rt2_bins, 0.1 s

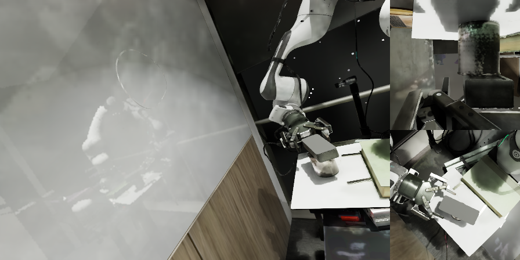R 327 -22 133, -36 89 -27, -93 -37 3, 84. Camera 214 601 445, 63 -75 -18, -74 -52 -43

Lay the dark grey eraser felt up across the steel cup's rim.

0 133 117 134 128 128 128 1
